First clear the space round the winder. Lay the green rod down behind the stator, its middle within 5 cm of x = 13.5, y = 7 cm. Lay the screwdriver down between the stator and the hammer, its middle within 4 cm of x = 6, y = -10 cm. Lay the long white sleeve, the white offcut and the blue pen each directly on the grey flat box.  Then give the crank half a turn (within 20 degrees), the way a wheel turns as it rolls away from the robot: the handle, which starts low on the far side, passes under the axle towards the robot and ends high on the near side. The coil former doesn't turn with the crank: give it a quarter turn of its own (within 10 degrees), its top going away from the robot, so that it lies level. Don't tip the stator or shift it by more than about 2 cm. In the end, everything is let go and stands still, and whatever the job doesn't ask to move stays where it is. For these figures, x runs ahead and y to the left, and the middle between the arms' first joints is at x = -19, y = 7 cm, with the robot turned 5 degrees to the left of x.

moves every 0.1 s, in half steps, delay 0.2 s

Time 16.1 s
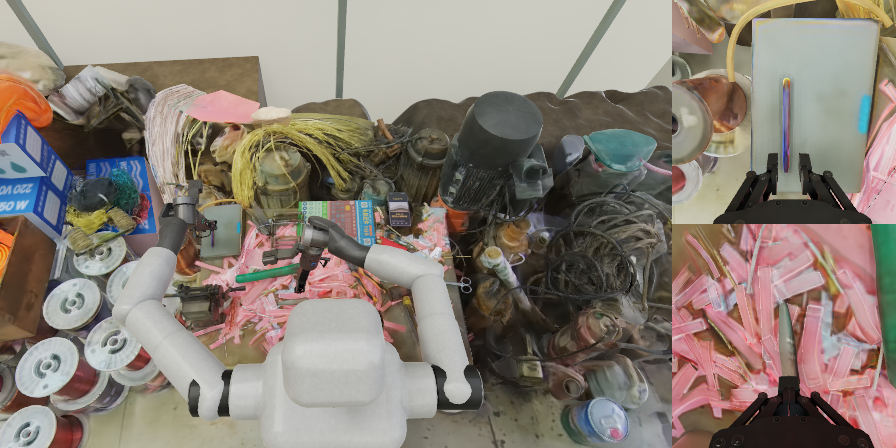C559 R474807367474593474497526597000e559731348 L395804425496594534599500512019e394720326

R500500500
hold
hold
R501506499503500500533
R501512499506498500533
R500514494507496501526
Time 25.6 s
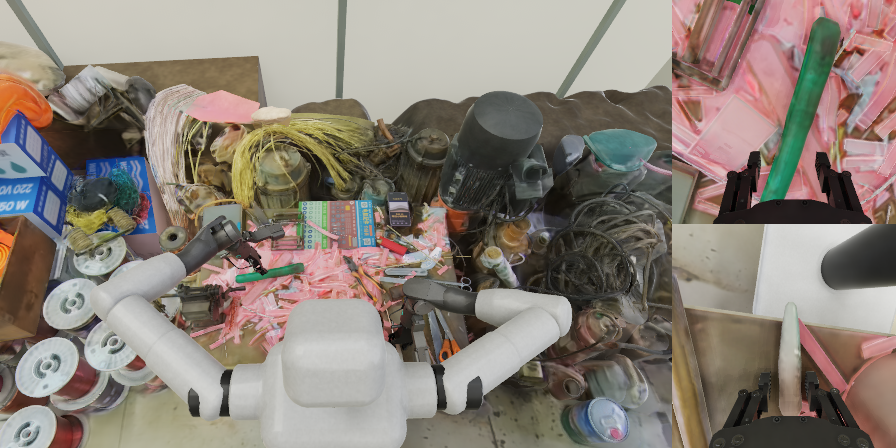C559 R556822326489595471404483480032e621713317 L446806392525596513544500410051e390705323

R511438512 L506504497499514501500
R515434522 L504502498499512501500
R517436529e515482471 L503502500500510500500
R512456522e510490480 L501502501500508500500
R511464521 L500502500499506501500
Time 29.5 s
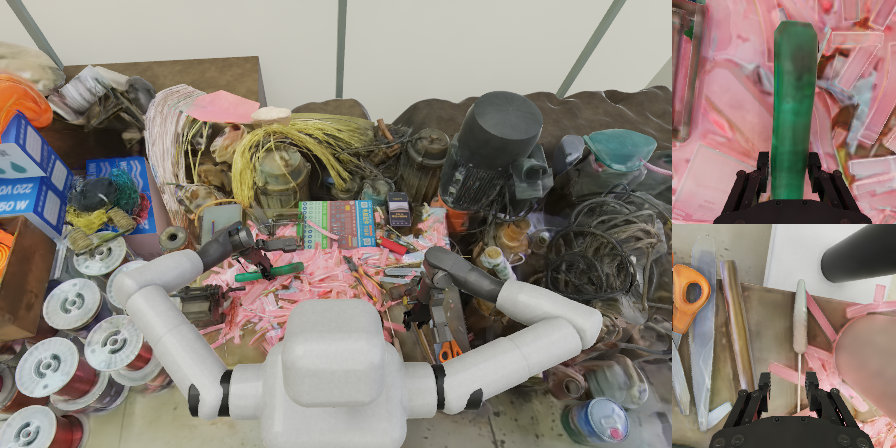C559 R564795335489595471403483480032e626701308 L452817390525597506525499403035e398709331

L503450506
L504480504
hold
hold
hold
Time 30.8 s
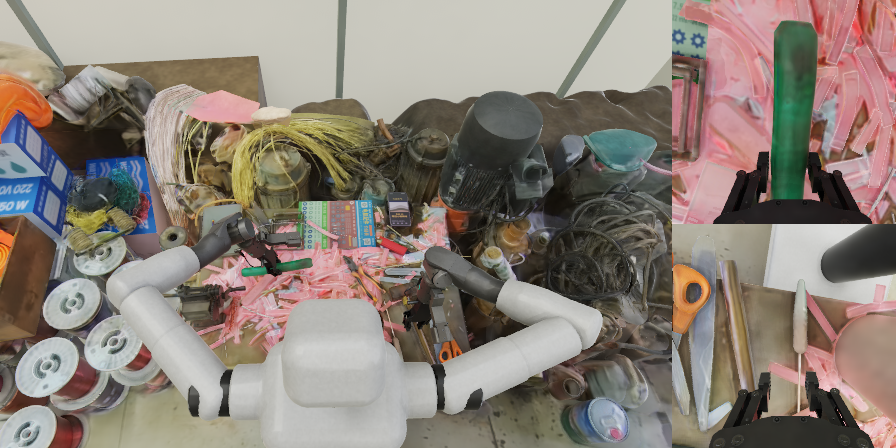C559 R564795335489595471403483480032e626701308 L462807389535594502515496401035e396707330

L547502475497468503490
L545502474499466504490
L544502469497466503490e494544489
L542504468497464503490e498550490
L546504466497464503490
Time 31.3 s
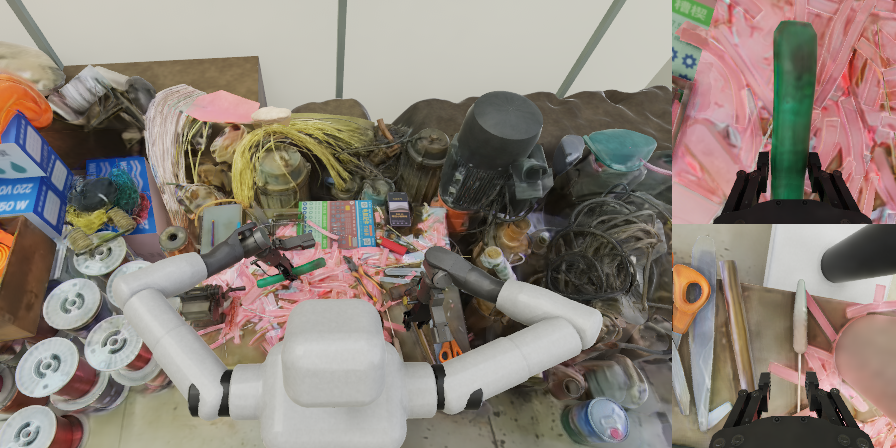C559 R564795335489595471403483480032e626701308 L473807385533594509538495408035e396712330

L545504465497466503490
L546504466497466503490
L545506465499464504490
L548504465499466504490e529522518
L546504466497466503490e532514524
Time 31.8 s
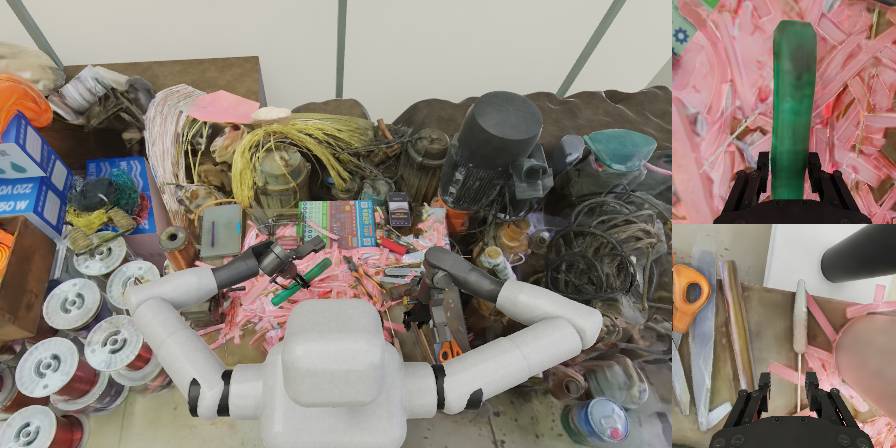C559 R564795335489595471403483480032e626701308 L482808378524595518568497427035e398724329

L541504472499466504490
L541508470499464504490
L545514465497472503490
L548520465497478503490
L548532465499488501490
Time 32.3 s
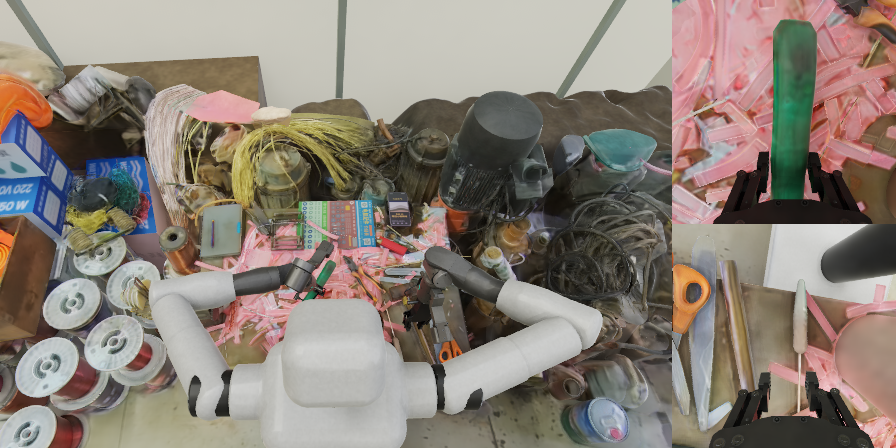C559 R564795335489595471403483480032e626701308 L492809371513596523588499453035e407730333

L546544464e543516518
L532544470e533506514
L522536482
L511528494
L507526493
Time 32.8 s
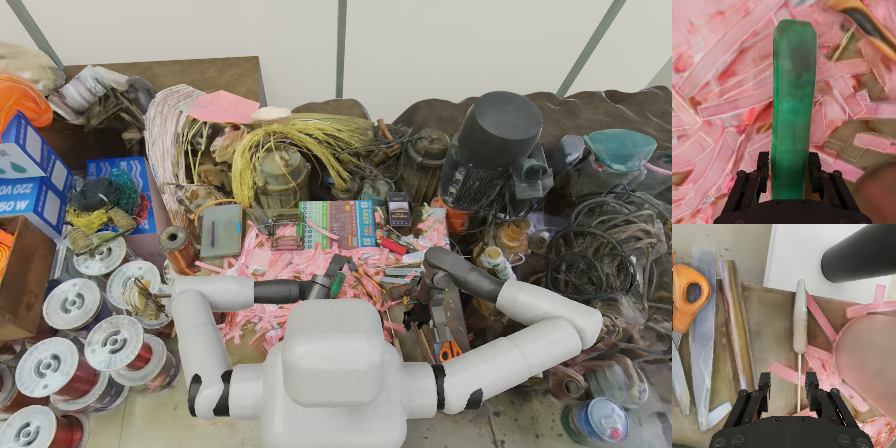C559 R564795335489595471403483480032e626701308 L502817364511597524592500460035e417735337

L503514497500500500515
L503504497500500500515e506482511
L503480500500500500513e502470515
L500460500
L489432503
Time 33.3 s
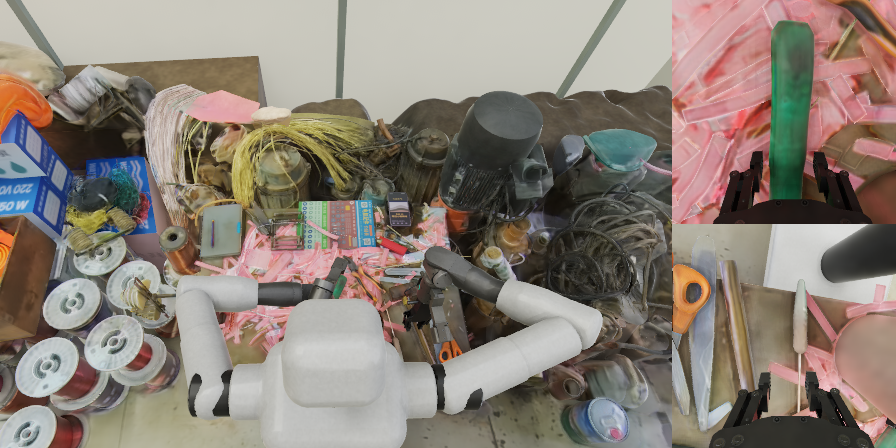C559 R564795335489595471403483480032e626701308 L503820363511597524592500460047e418735338

L476414508
L484442512
L496480507
hold
L498502496
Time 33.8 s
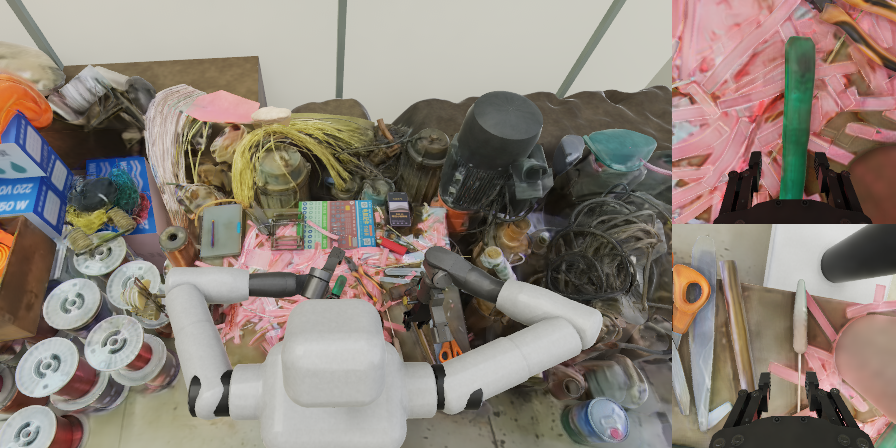C559 R564795335489595471403483480032e626701308 L500806364511596524592500460049e414727339

L498502496
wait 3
L481502497500514500500
L466502493500526500500
L452502494499532501500
L449500494499536501500
L447500496500536503494
L447500493500534503494
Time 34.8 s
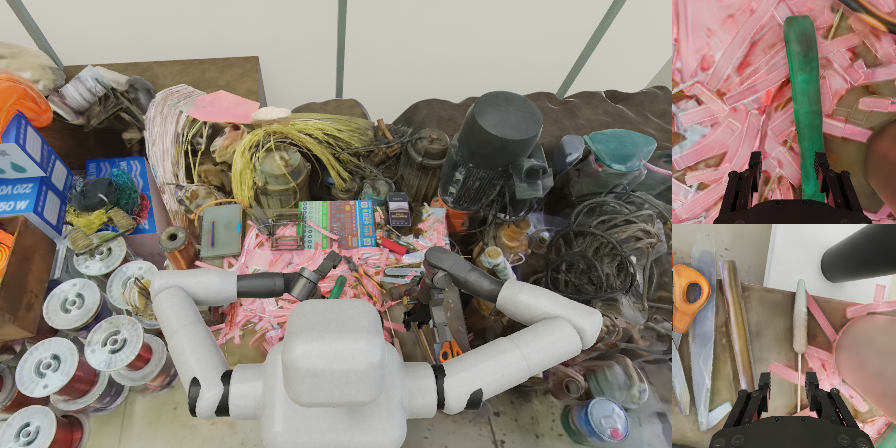C559 R564795335489595471403483480032e626701308 L493807362515597521582500442049e407724335

L449500491499536501494
L446502492499536501500
L446502492499534501500
L447502490499536501500e466456472
L446500492499536501494e472446477
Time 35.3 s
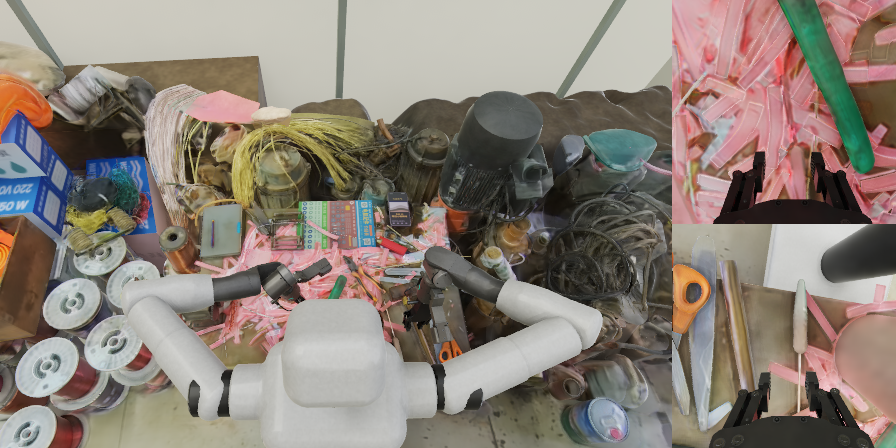C559 R564795335489595471403483480032e626701308 L480807360519597515558501418042e395718327

L445498496500536503494
L446500494500534503494
L447500493499536501500
L447502493500536500500
L445504496501534501500
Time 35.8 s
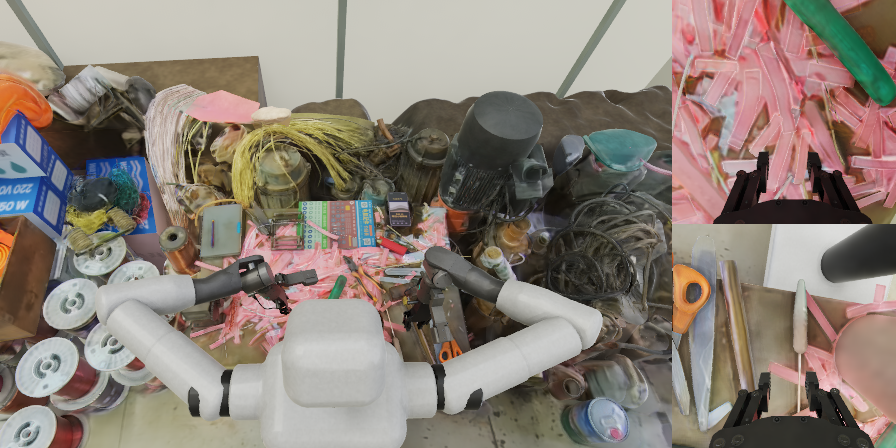C559 R564795335489595471403483480032e626701308 L468808357522597507527501404035e389708321

L446508494500534503495
L447512496500536503495
L452514497499534501500
L459514498499526501500
L466512499500520503500e489514485
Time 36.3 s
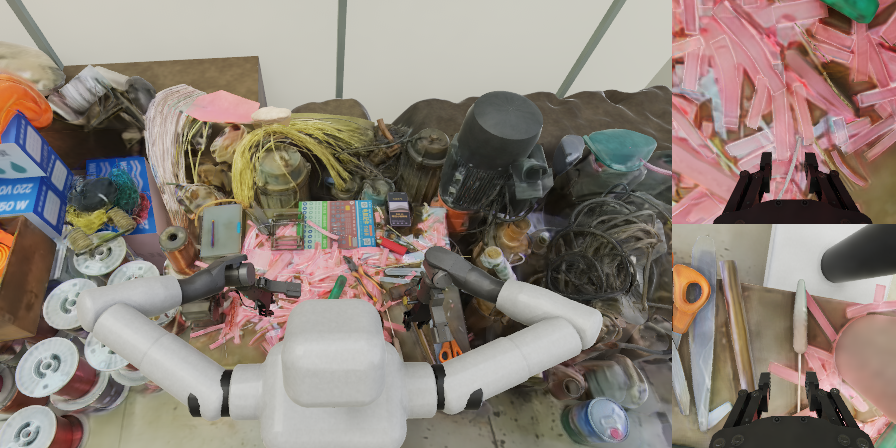C559 R564795335489595471403483480032e626701308 L455810355522597499493501400030e385702316

L480506498500512503500e491520486
L490506496499508499500
L489508498499512499500
L484510499500512500500
L484508499500510503500
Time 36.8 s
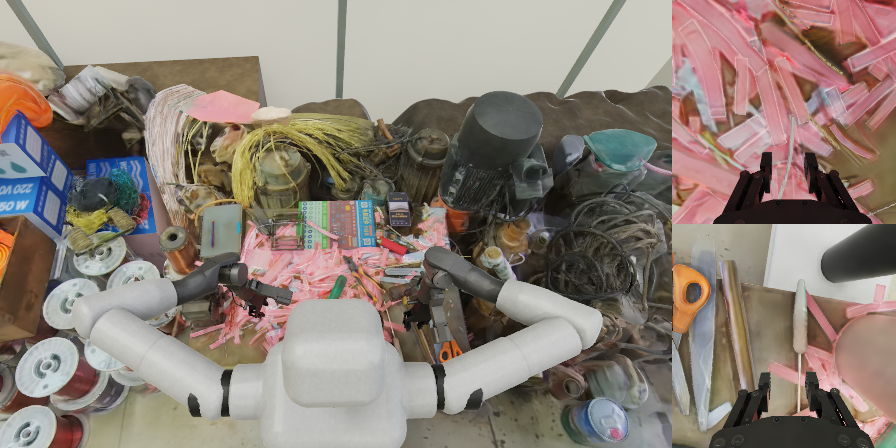C559 R564795335489595471403483480032e626701308 L449812354521598496478500402030e384703314

L484508499499510501500
L484508499500512500500e494514492
L487506499500510500500e494516489
L496504499
hold
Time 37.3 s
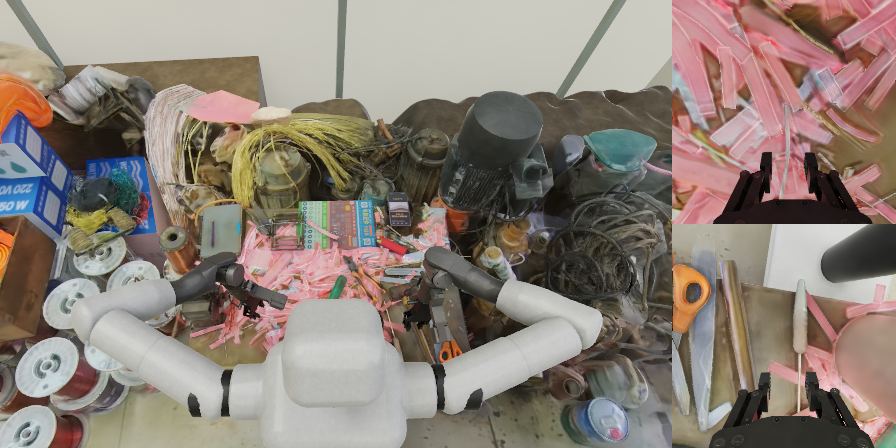C559 R564795335489595471403483480032e626701308 L446814354520598493468500405030e383704313

hold
hold
hold
L503504500501500501489
L504510498500500500489
L507514498500500500492
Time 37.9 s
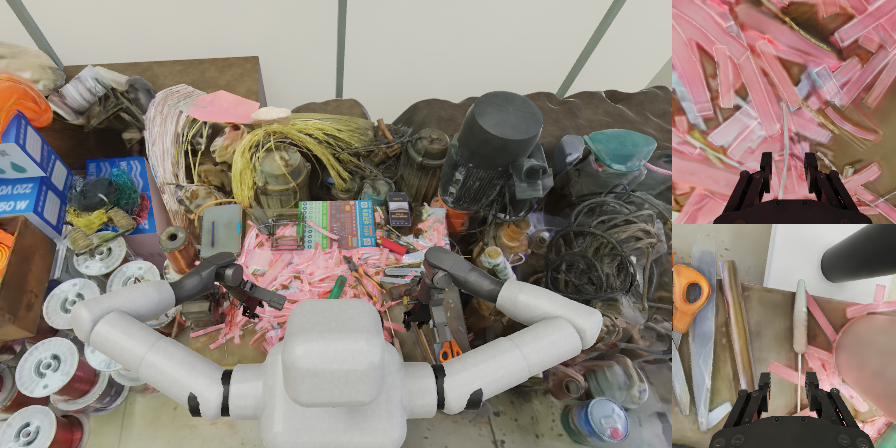C559 R564795335489595471403483480032e626701308 L445815354520598493468500405028e383705313

L507516498
L507514498
L506514497
L504514498
L504516498
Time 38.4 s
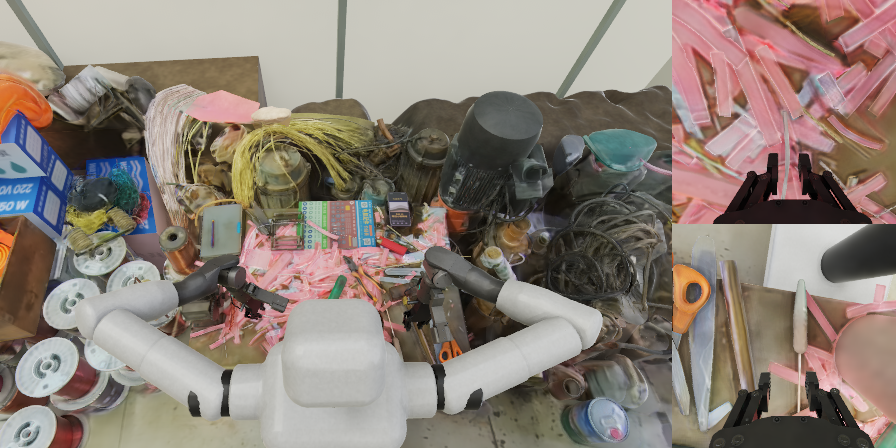C559 R564795335489595471403483480032e626701308 L447818354520598493468500405019e384706314

L504510498
L501510499
L500512500
L499512499
L500510497
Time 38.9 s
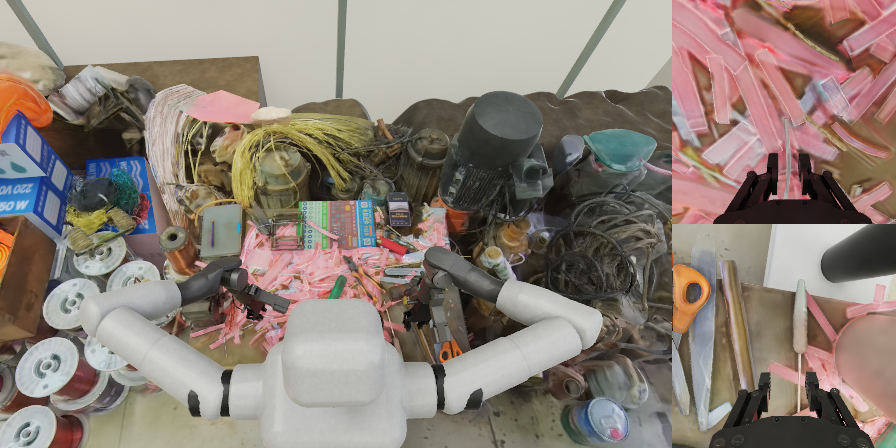C559 R564795335489595471403483480032e626701308 L447820354520598494468500405019e385707316

L501508499
L501508499
L500508500
L500510500
L500500500
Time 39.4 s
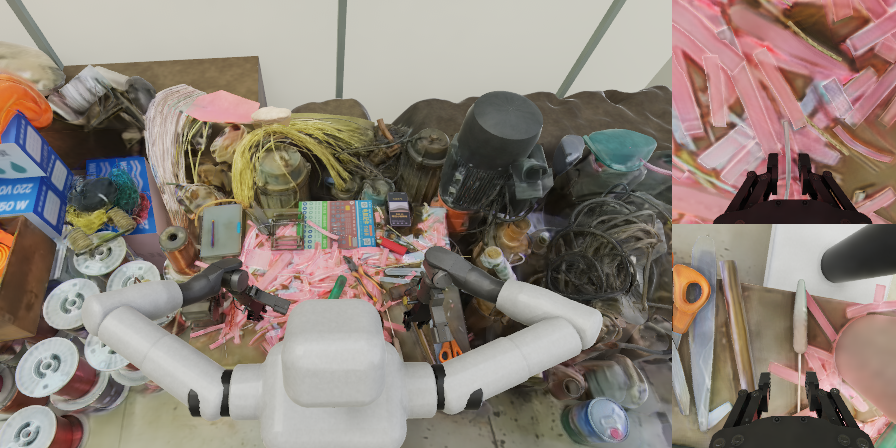C559 R564795335489595471403483480032e626701308 L447822354520598493468500405019e385708317

hold
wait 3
L500502500
L500504500500500500481
L500504500500500500481
L499502499500500500491
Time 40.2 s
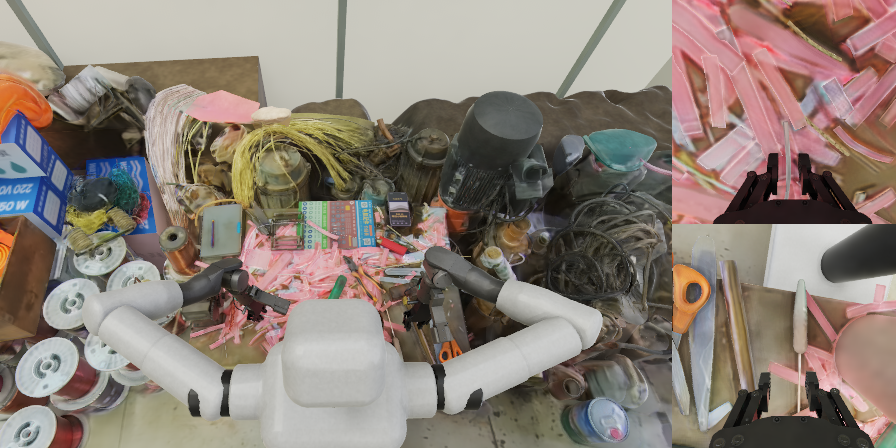C559 R564795335489595471403483480032e626701308 L447823354520598493468500405014e386708317

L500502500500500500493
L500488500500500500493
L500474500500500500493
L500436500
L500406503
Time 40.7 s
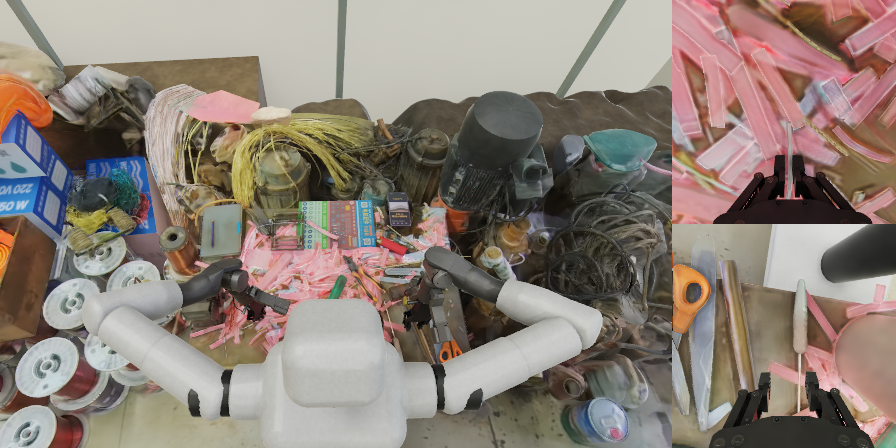C559 R564795335489595471403483480032e626701308 L447822353520598493468500405007e385708316

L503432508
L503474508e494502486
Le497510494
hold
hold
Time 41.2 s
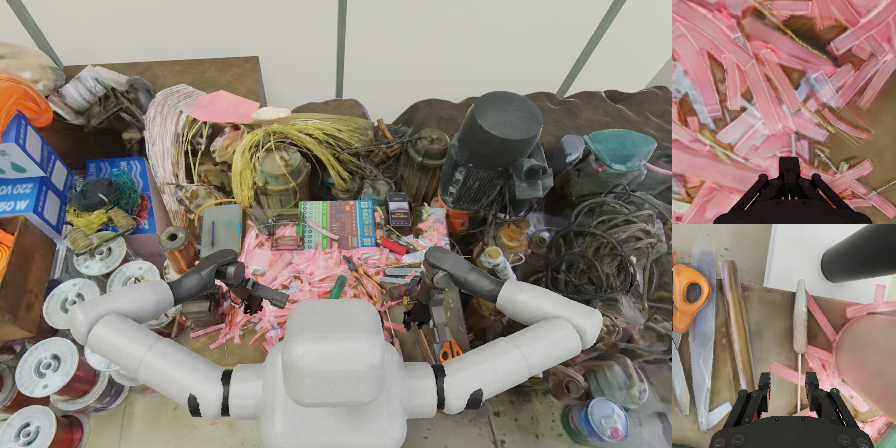C559 R564795335489595471403483480032e626701308 L447809354520598494468500405000e382704311

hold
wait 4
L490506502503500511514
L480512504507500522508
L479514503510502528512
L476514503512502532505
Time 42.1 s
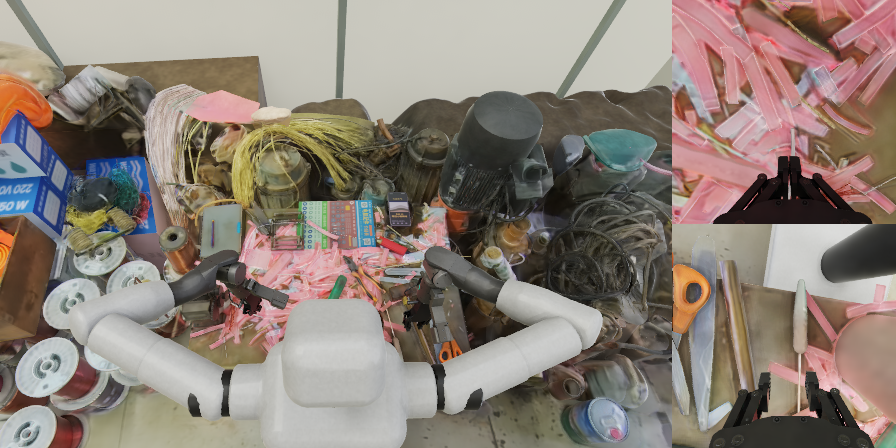C559 R564795335489595471403483480032e626701308 L445810354514599495469500405005e383704312

L479514503510502531512
L485512502507502525509
L486510501507502519506
L493506499503502511500
L494506497502502510508
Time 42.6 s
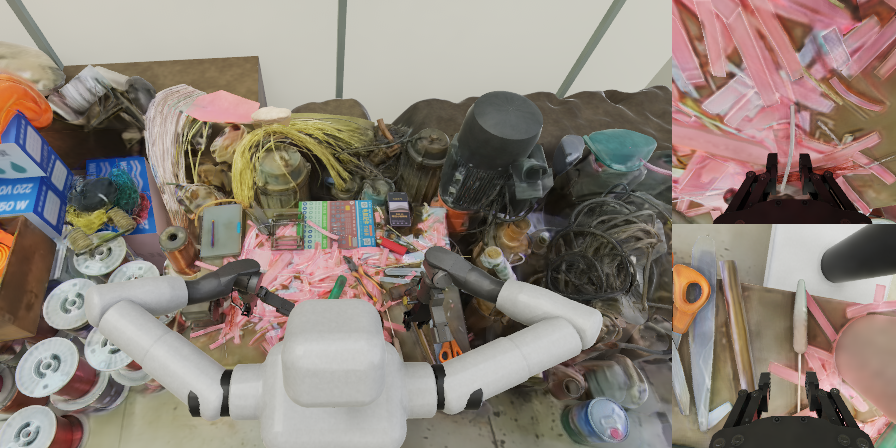C559 R564795335489595471403483480032e626701308 L439813355489599504468500405020e387704320

L489508501504500514508e509512514
L487510499505502515506e512516516
L491510498504502514500
L494506497502500510500
L499504499
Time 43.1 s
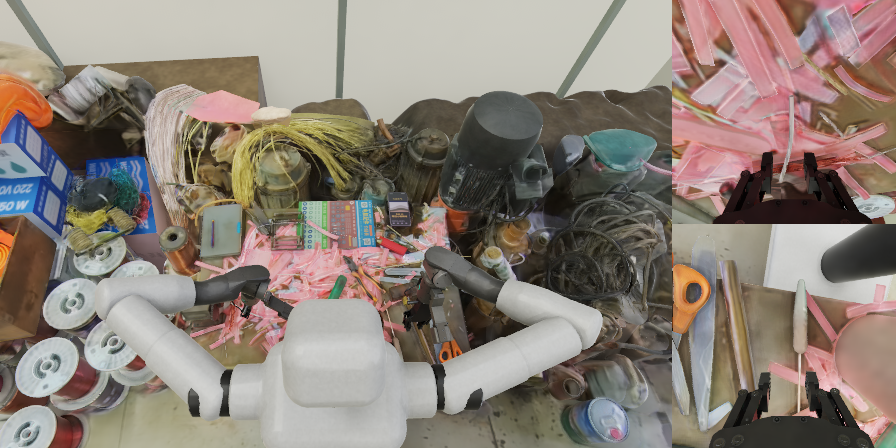C559 R564795335489595471403483480032e626701308 L436815356477597508468501405029e390705323

hold
hold
hold
L499508501500502497490
L497512500498502493490
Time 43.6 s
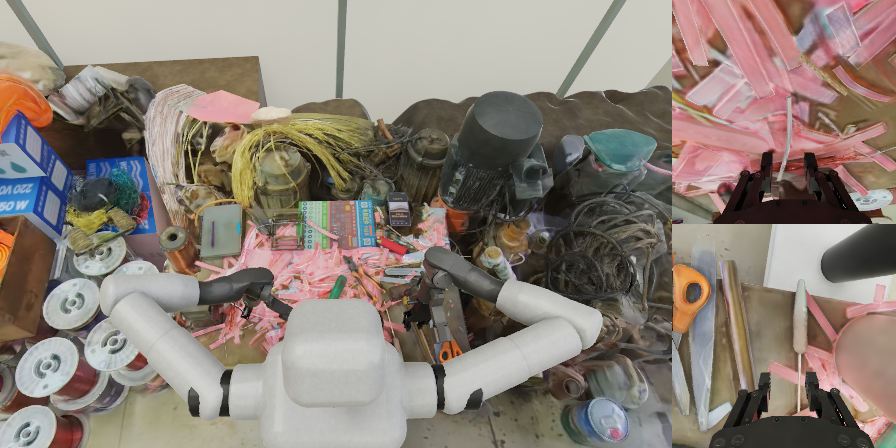C559 R564795335489595471403483480032e626701308 L436815356474596509468500405029e392706325

L494516500495502490493
L494516500495500490500
L496514502498500490500
L497514503498500490500
L496512502497500492500
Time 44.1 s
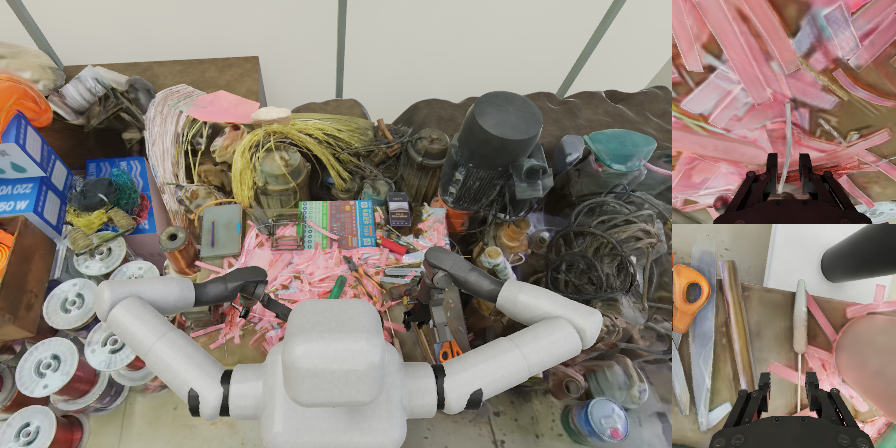C559 R564795335489595471403483480032e626701308 L435818356481598507466500406020e389707322

L499512501
L500512500
L500512500e500514497
L501510501e500514497
L501510499
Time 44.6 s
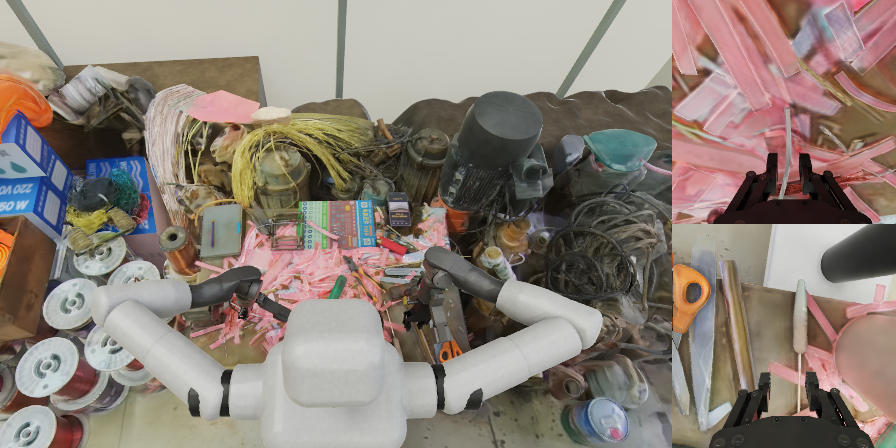C559 R564795335489595471403483480032e626701308 L435821356485599506466500406020e388708320

L500508500
L500508503
L500500500
L500500500
hold
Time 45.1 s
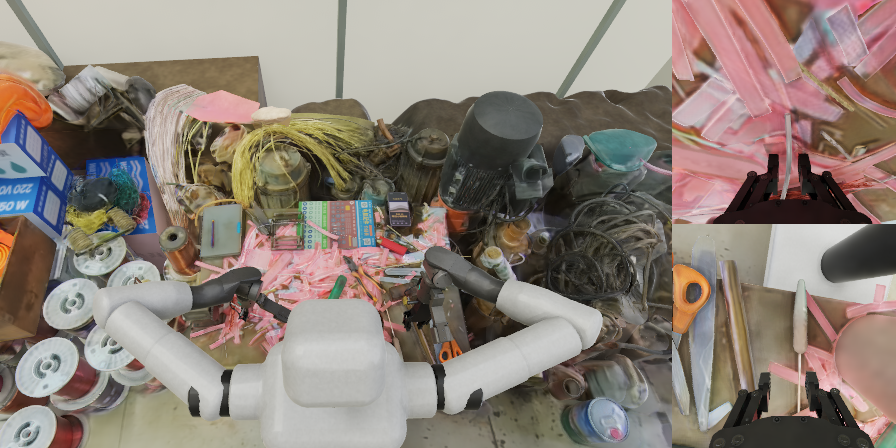C559 R564795335489595471403483480032e626701308 L435823356485599505466500406018e388710320

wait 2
L500502500
L500504500500500500481
L500504500500500500481
L500504500500500500491
L500502500500500500492
L504494498500500500492
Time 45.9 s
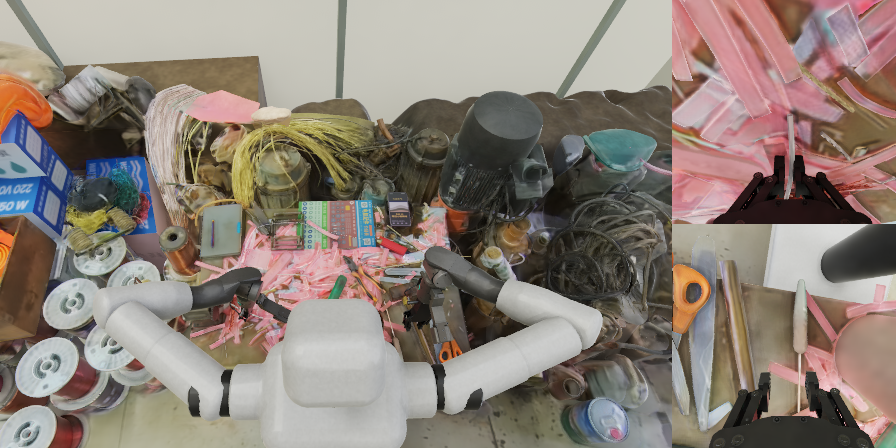C559 R564795335489595471403483480032e626701308 L435823356485599505466500406008e388710320

L507488498500500500492
L519480493497500494492
L529474491495500488492
L535466491496500486492
L536460490496500486492
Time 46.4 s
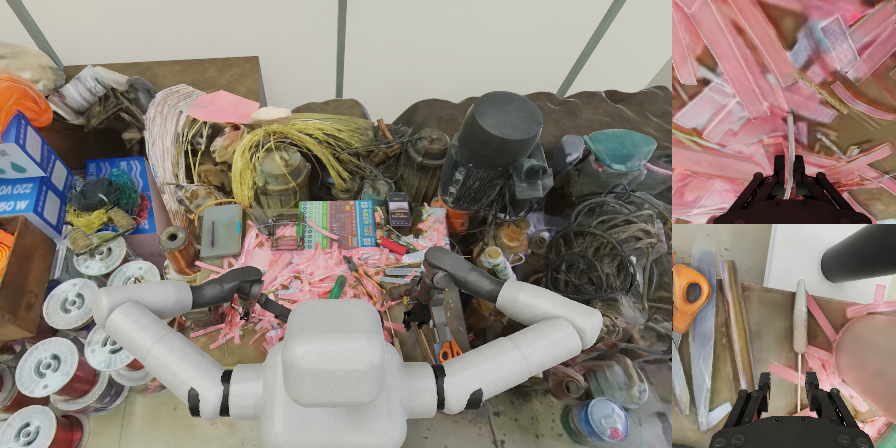C559 R564795335489595471403483480032e626701308 L437821354487599504466499406008e388709320

L535452491495502485492
L529448494496500486492
L517466499500500492492
L507488501
hold
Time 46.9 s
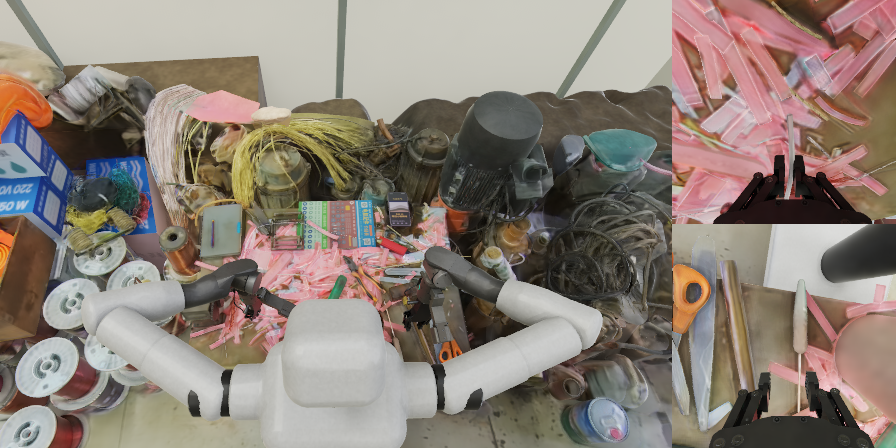C559 R564795335489595471403483480032e626701308 L445811352499600500466499406008e385707316

hold
hold
L507490519507488495492
L511482539514478491492
L514480550518472489492
L514480553516470488492
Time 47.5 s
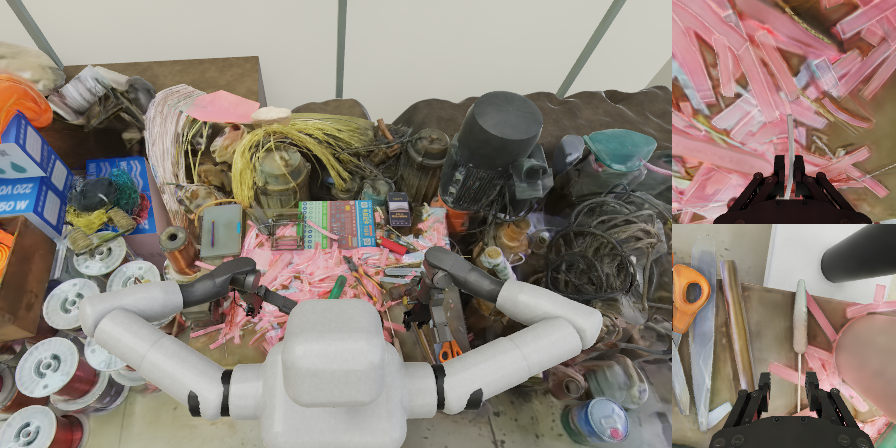C559 R564795335489595471403483480032e626701308 L446809355501600503471503404008e384706315

L516478554516470488492
L513478557518468489492
L510482555518468489492
L504484552519468488492
L497488551519468488492
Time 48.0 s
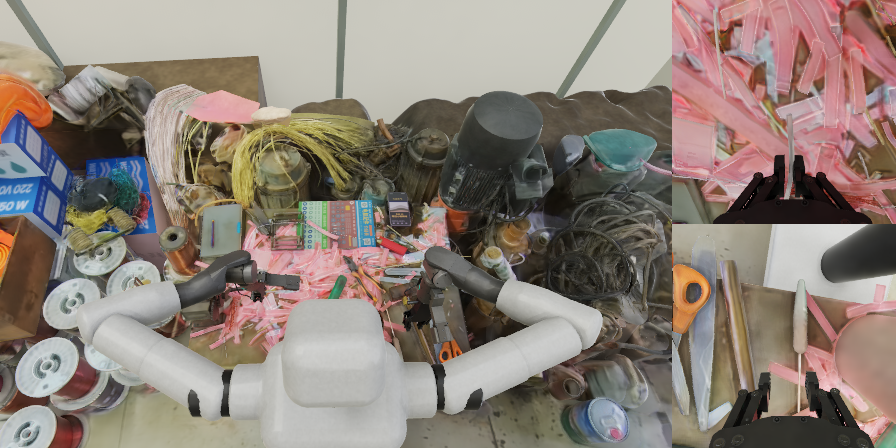C559 R564795335489595471403483480032e626701308 L450803369509598520499520402008e383709312

L493490550518468489492
L488494549509466490492
L485496546504464490492
L480498546501464490492
L478502545500464492492
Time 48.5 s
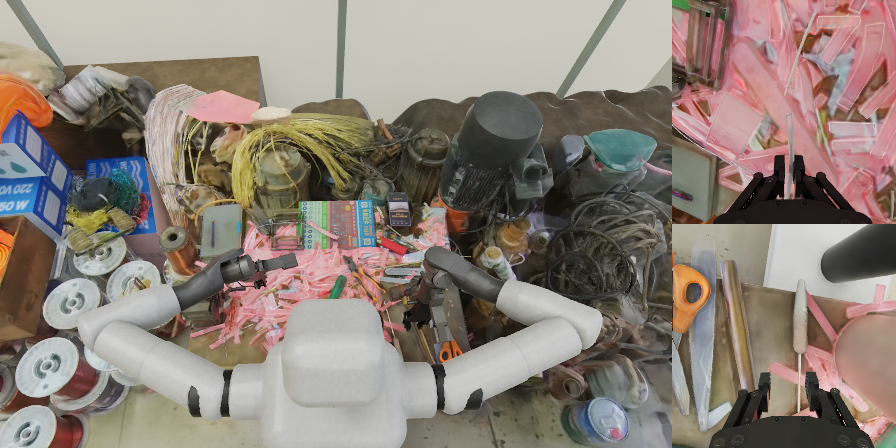C559 R564795335489595471403483480032e626701308 L448800382510593536531531410008e382714310

L470504545500464492492
L468506544498464490492
L463508544498462490492
L461510543498464490492
L460512542498464490492
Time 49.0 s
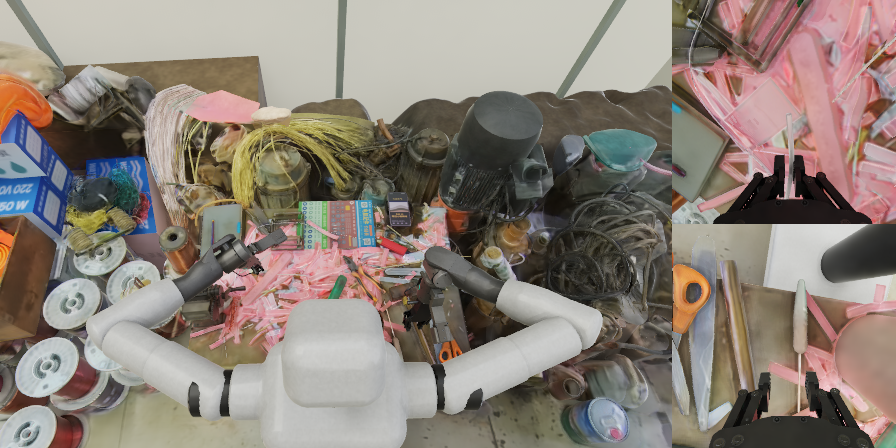C559 R564795335489595471403483480032e626701308 L442801393506592538561527425008e384719312

L460510542498462490492e509506514
L460510542498462490492e511502518
L457508545500464492492
L457508545498464490492
L460510542498464490492
